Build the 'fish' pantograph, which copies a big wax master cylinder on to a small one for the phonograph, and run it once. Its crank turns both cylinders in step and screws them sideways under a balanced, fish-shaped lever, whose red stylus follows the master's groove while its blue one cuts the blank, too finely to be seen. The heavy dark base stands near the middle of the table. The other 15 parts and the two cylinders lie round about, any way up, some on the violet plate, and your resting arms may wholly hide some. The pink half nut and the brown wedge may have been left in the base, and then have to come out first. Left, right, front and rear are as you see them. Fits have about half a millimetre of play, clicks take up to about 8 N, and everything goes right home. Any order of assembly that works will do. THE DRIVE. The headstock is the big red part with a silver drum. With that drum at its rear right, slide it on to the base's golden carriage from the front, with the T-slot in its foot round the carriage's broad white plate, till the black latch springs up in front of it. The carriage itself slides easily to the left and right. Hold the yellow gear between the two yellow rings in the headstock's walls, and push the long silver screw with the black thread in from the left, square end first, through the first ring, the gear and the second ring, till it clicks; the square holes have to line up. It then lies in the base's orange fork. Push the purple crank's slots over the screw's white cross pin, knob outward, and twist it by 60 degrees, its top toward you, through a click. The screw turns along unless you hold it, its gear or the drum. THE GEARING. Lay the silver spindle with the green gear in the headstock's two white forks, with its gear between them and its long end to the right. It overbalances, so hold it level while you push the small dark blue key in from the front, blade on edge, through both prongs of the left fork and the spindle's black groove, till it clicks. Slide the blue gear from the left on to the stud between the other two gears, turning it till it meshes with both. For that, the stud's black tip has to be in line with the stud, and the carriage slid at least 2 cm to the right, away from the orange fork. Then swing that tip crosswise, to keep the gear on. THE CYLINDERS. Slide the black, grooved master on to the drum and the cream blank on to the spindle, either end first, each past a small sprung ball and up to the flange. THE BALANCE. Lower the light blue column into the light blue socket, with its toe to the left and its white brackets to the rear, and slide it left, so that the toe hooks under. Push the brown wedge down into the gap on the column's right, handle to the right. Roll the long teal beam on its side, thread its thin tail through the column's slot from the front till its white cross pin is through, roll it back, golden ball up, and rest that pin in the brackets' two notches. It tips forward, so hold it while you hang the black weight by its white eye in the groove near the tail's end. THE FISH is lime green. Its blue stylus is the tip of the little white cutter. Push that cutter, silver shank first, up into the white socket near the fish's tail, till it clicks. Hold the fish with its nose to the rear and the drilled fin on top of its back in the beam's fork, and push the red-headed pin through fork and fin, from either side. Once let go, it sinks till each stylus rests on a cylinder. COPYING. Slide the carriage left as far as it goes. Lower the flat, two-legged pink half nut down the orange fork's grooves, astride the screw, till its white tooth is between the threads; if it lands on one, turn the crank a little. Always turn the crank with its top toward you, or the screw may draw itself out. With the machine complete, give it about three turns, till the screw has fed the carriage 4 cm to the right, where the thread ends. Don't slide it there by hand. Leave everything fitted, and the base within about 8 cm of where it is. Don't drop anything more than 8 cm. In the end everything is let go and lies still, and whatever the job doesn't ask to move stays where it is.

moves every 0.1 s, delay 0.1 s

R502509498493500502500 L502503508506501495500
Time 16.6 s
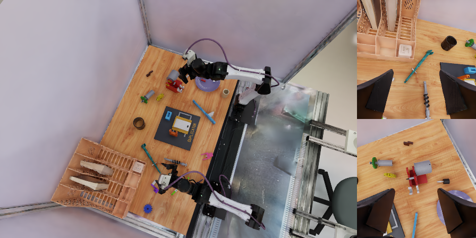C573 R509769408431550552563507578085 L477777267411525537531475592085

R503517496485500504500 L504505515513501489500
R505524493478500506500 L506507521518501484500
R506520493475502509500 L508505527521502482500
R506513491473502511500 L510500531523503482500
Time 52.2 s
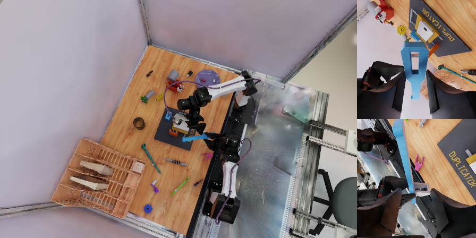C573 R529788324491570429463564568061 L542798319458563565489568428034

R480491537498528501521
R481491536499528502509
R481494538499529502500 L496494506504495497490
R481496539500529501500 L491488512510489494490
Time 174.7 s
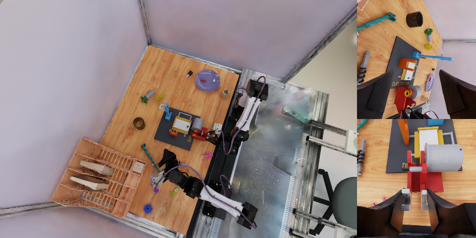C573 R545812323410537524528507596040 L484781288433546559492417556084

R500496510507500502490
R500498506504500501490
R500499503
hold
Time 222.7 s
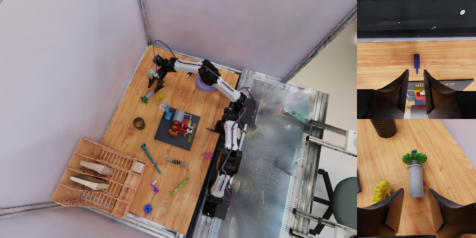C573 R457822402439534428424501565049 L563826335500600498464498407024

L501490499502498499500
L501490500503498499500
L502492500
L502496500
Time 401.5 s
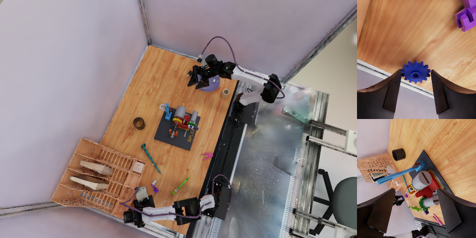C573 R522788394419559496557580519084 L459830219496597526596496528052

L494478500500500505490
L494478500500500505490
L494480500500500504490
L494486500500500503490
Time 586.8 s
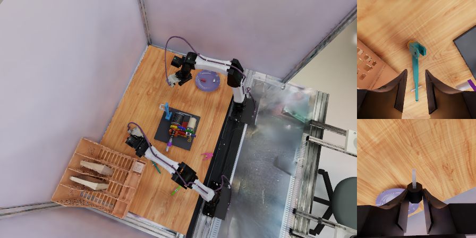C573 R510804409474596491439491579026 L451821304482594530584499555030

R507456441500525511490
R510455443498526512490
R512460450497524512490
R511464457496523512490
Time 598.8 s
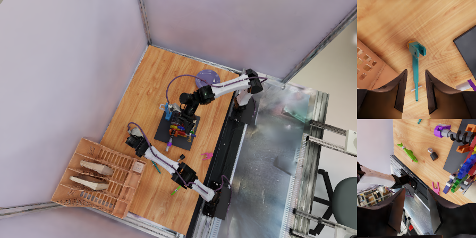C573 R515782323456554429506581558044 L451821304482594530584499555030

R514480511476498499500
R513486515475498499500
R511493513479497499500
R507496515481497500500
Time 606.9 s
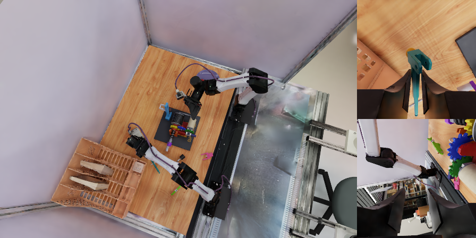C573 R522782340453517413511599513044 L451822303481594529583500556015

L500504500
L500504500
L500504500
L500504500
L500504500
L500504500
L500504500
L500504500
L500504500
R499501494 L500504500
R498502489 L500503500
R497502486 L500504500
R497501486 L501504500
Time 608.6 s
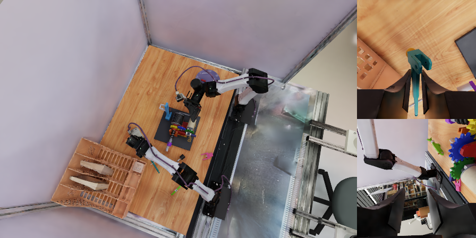C573 R521783337453517414512598513044 L451822304480593530583500556015

R497501488 L502504499
R497501491 L502504499
R497501494 L501503499
R497501495 L501502499
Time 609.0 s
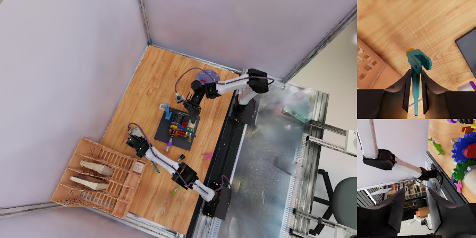C573 R521783335453517414512598513044 L451822303480593530583500556015

R498501494 L501502500
R498501494 L501502500
R498502495 L501502500
R498502497 L500502499
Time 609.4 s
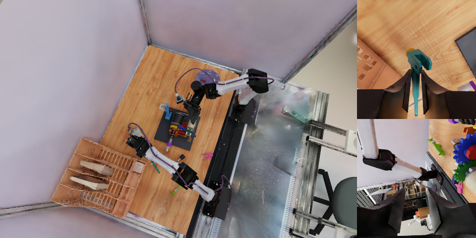C573 R521782334453517414511599513044 L451822303480593529583500556015

R499501499
R500500500
hold
hold
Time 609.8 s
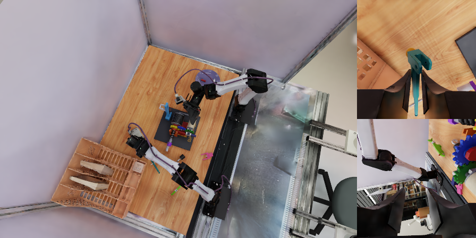C573 R520783333453517414511599513044 L451823303480594529583500556015

hold
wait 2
L511489503502508501490
L521478505504516502490
L531468507506523504490
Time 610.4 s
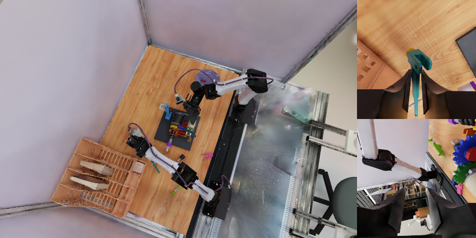C573 R520783333453517414511599513044 L452824303482594529584499555015

L535450513511529507490
L536438518515531510490
L536438519516532511490
L538447516515532511490
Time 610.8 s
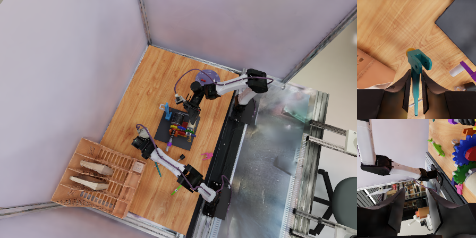C573 R520783333453517414511599513044 L462817302488593536593499536015

L539455515514532510490
L541459513515532510490
L541459513516532511490
L542459512516532511490
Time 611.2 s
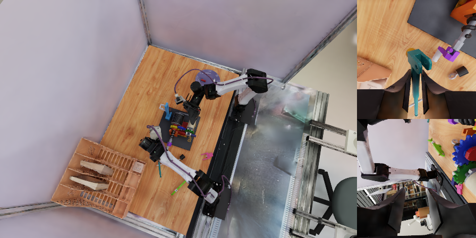C573 R520783333453517414511598513044 L474808303493588546599502510015

L542458512517532512490
L543461512517532513490
L546465510518532512490
L547467509518531513490
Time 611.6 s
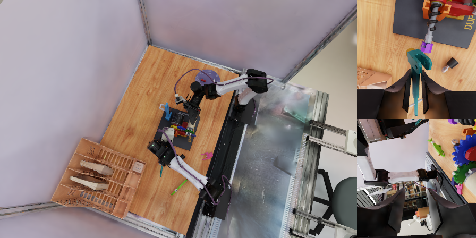C573 R520783333453517414511598513044 L485800303500583556598510485015

L546468509519531513490
L545470510519531514490
L544472511519530514490
L543475515519530515490
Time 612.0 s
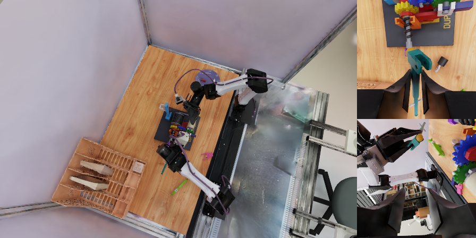C573 R520783333453517414511598513044 L498795302507576564590522463015

L542476517519530515490
L540477522518529516490
L537477525518528517490
L535479529518528518490
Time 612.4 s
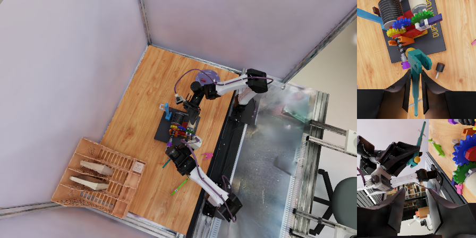C573 R520783333453517414511598513044 L509792305515570570575538446015

L533480531518527518490
L532479533518527518490
L533478534518526519490
L534476533519525519490
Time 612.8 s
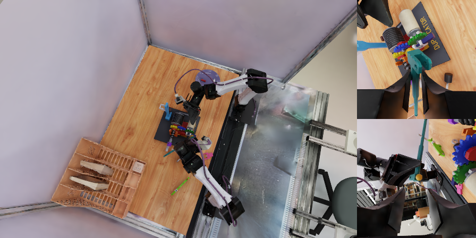C573 R520783333453517414511598513044 L518791312522566572555553435015

L533476529519523517490
L525477523517518514490
L521477519516515513490
L520479517514514511490
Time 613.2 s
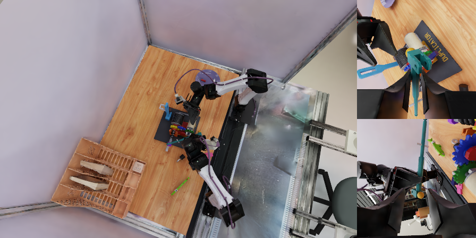C573 R520783333453517414511598513044 L526790319527562574534565433015

L520480515513513510490
L517480513512511509490
L515481511511509508490
L514482509511508507490
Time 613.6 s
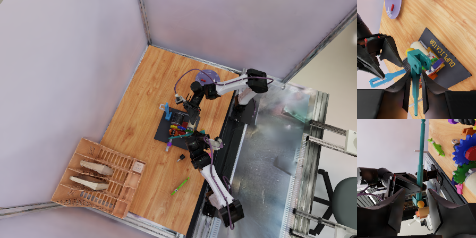C573 R520783333453517414511598513044 L530788322530559575524571434015

L513482508510508507490
L512482508510508507490
L511482508510507506490
L509483506509506505490
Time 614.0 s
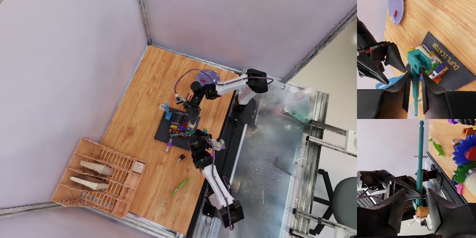C573 R520783333453517414511598513044 L533788324532557575518574436015

L507484505508505504490
L506485504507504504490
L506485504507504503490
L506485503507504503490
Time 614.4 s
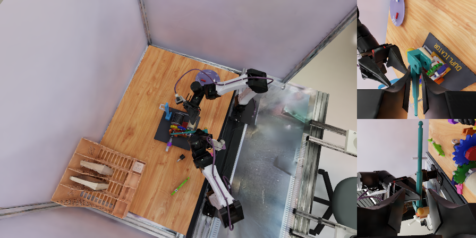C573 R520783333453517414511598513044 L534787324533557575516575436015

L506485503507503503490
L506486503506503503490
L505490502504503501490
L502496502
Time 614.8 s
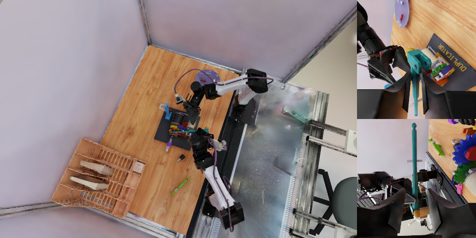C573 R520783333453517414511598513044 L535784325533554577512579440015

hold
hold
hold
hold
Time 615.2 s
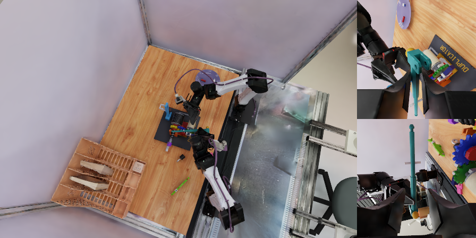C573 R520783333453517414511598513044 L535783325534553578511580441015

hold
hold
hold
hold
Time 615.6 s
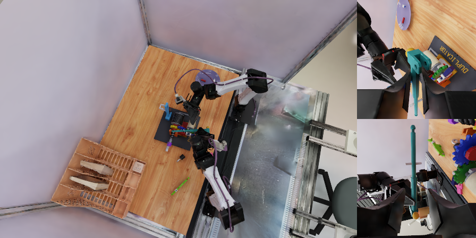C573 R520783333453517414511598513044 L536784325535553577511579440015

L499498500
L499498500
L499498500
R501502495492501499500 L499498500
R502504490485502499500 L499498500
R502505484478503500500 L499498500
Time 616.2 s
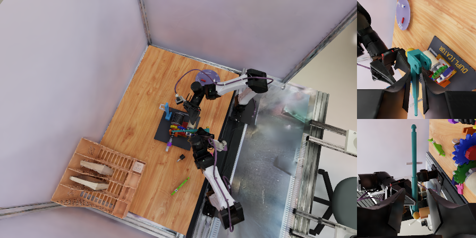C573 R521784333452515413513599511044 L536784325535553577511579440015

R498500482476504502500 L499498500
R493489487481505505500 L500498500
R491479490486506508500
R490475493490506510500
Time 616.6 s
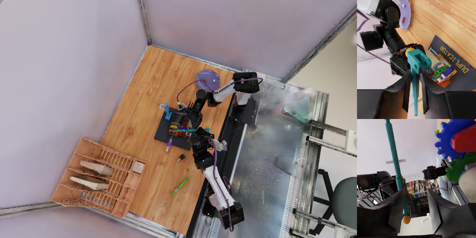C573 R524790327454503412521598493044 L535784325534553577511579440015

R490482492493506508500
R490491495496505504500
R490496495497505502500
R489497495498505502500
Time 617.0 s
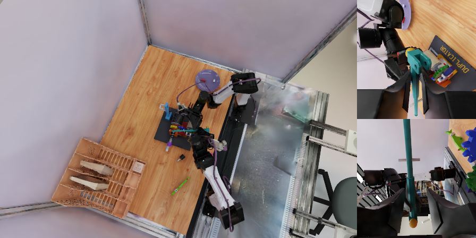C573 R523785325453495412515598487044 L535784325534553577511580440015

R489497493498505502500
R489497493499505502500
R488497496499505502500
R488497499499505502500
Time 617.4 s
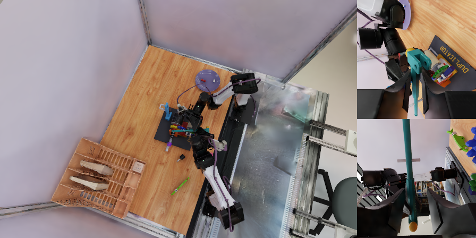C573 R524785322453495412515598486044 L535784325534553577511579440015

R488497500499505502500
R488497501499505502500
R488497500499505502500
R488497500499505502500
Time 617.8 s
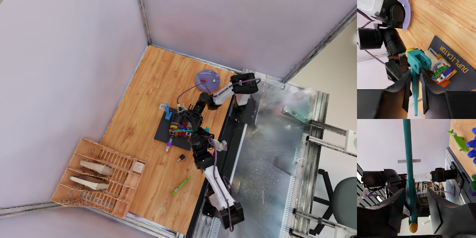C573 R523785322452495412515598486044 L535784325534553577511579440015

R490497500499504502500
R492496500499503502500
R495495501
R498495500
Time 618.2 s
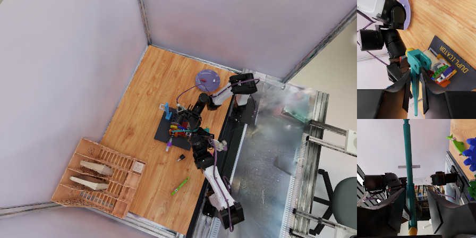C573 R521785322449494414514598485044 L535784325534553577511579440015

R500497500
hold
R501500500500499500460
R501500500500499500460
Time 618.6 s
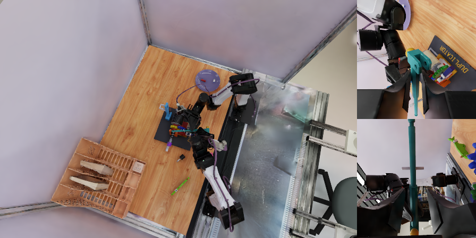C573 R520784322448493415512598485038 L535784325534553577511579440015

R501500500500499500468
R501501500501499500487
R501501500501499500487
R501501500501499500487
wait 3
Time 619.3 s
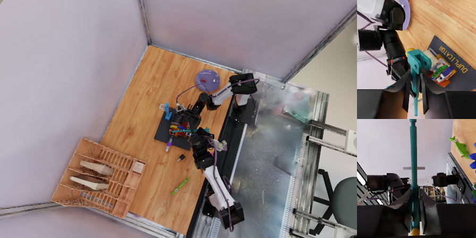C573 R520784322448493415513598484014 L536784325534554577512579440015

hold
hold
hold
hold
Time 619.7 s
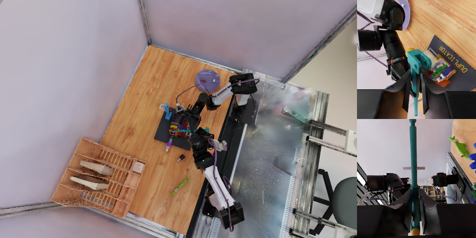C573 R520784322449493414513598485014 L535784325534554577512579440015

R502501499
hold
hold
L499499501501500501514
L499499501501499501511
L499499501501499501510
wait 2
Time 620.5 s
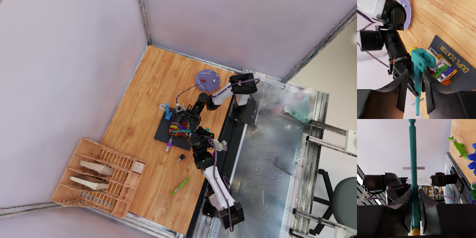C573 R520784322449494414512598486014 L535783325534553578511580441026

hold
L500498495
L500494490
L500487479
L501482469
R500502501 L501486474
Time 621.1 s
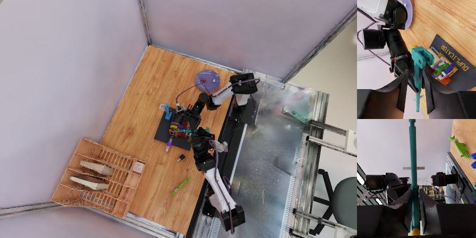C573 R520784322449493414512598485014 L535780323532552579511581442026

L504495482497502498500
L507509491494504496500
L507517495492504495500
L506516496493503495500
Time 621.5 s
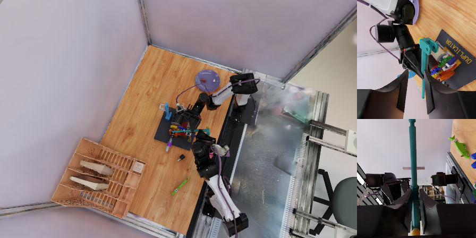C573 R520784322449493414512598485014 L534774318529550582509584446026

L505514496493503495500
L504512497495502495500
L503507497496502497500
L503503498
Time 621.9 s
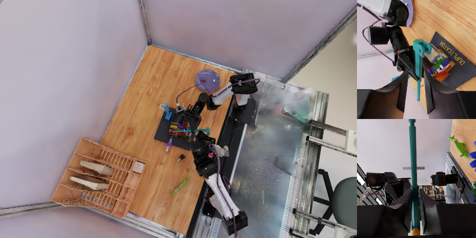C573 R521784322449494414512598485014 L535777317533553578511580441026

L502501499
hold
hold
hold
